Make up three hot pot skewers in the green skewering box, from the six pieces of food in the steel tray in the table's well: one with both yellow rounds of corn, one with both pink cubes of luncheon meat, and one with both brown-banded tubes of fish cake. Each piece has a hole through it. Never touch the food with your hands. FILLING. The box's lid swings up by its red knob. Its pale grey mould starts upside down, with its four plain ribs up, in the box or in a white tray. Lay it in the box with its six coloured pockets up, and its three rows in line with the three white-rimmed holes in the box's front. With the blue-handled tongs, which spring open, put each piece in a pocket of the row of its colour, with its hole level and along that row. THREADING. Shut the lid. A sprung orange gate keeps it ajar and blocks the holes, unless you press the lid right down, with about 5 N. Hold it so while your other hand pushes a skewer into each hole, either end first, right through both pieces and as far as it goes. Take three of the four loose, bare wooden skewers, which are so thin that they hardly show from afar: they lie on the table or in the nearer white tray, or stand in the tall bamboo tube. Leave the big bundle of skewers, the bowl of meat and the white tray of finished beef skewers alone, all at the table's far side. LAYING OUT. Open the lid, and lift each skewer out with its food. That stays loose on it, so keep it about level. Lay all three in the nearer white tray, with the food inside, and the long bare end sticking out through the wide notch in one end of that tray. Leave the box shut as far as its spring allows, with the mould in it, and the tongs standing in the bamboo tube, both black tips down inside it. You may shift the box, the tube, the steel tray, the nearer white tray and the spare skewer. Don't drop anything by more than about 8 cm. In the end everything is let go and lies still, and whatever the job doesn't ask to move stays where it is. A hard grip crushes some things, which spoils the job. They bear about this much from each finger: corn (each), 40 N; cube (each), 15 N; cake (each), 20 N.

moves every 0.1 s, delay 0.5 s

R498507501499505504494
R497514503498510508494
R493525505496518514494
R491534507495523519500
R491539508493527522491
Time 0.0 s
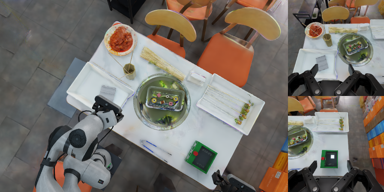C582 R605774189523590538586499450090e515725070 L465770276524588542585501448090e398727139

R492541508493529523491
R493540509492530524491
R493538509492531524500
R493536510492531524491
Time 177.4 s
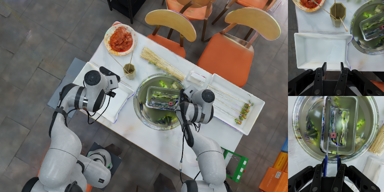C582 R573847287489599501506500600041e568727179 L449801298500600500585500448046e421700186

R499509498
R499509498
R499510498
R499507498
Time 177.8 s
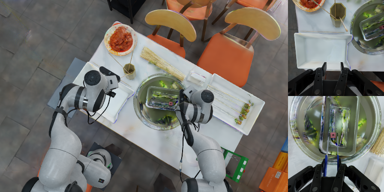C582 R573850287489599501506500600041e569729180 L449801298500600500585500448046e421700186

R499505498
R499502498
hold
hold
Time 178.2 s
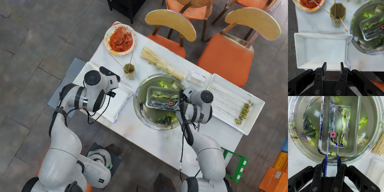C582 R573853287489599501506499600041e569730181 L449801298500600500585500448046e421700186

hold
hold
hold
hold
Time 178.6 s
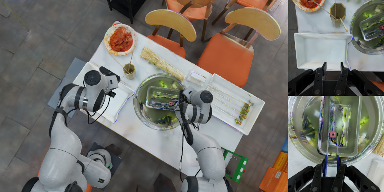C582 R573855287489599501506500600041e569731182 L449801298500600500585500448046e421700186

hold
hold
hold
hold
hold
hold
R500498499
R500498499
R500498499
R500498499
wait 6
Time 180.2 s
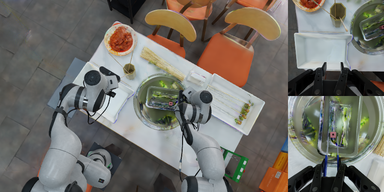C582 R573855287489599501506499600041e569731182 L449801298500600500585500448046e421700186

R500500500500501500494
R500500500500501500494
R500500500500500500494
hold
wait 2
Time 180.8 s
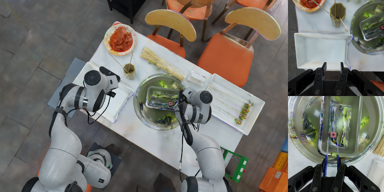C582 R573855287489599501506500600041e569730182 L449801298500600500585500448046e421700186

hold
hold
hold
hold
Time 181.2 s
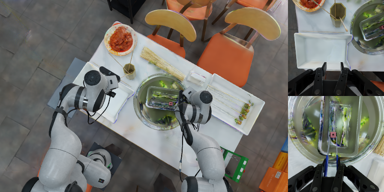C582 R573855287489599501507500600036e569730181 L449801298500600500585500448046e421700186

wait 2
R500493501
R500485501
R500473500
R500464499
R499463498
R497466497
R496478498
R495489498
R495498499498501503500
R495502499498501503500
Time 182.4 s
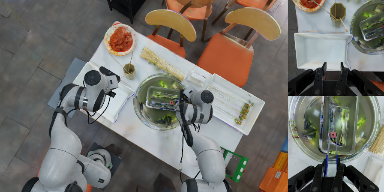C582 R574848288490600502507498600036e568728180 L449801298500600500585500448046e421700186

R495502499498501503500
R495502500499501503500
R495502501499501503500
R496501502500501503500
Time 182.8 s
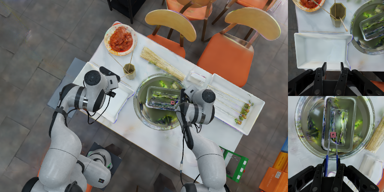C582 R574840287492600502506498600036e567724177 L449801298500600500585500448046e421700186

R498501503
R500501503
R500502503
R500501503
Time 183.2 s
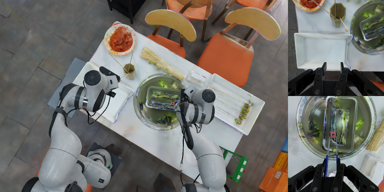C582 R574841286491600501506500600036e567724177 L449801298500600500585500448046e421700186

R500501503
R500500503
hold
hold
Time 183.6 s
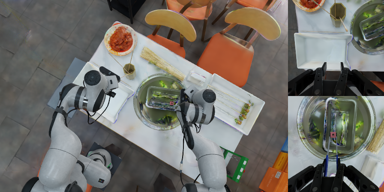C582 R573841286489599501507500600036e567724177 L449801298500600500585500448046e421700186

hold
hold
hold
R501491496499500498500
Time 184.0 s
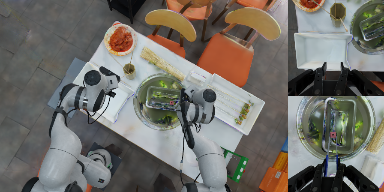C582 R573841287489599501507500600036e568725177 L449801298500600500585500448046e421700186

R502482494499500496500
R505462488498501492500
R508445482497502488500
R511429476496503484500
R513420472496504482500
R516418469496505480500
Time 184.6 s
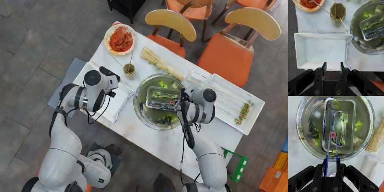C582 R573841287489599501507500600036e568725177 L449801298500600500585500448046e421700186

R518420468496506478500
R522426462495507474500
R524432458495507471500
R526443453494508467500
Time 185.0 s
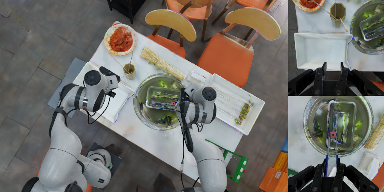C582 R574827284495600498507503600036e565720173 L449801298500600500585500448046e421700186

R527451449493508464500
R528463445493509463500
R528471443493508462500
R529480442494508461500
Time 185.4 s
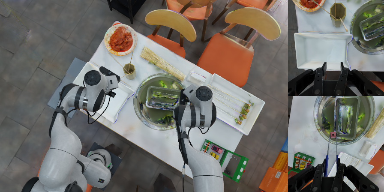C582 R578801274518598491512507599036e558711163 L449801298500600500585500448046e421700186

R530484441494507461500
R530494441494507461500
R529501442494506461500
R528517445494505463500
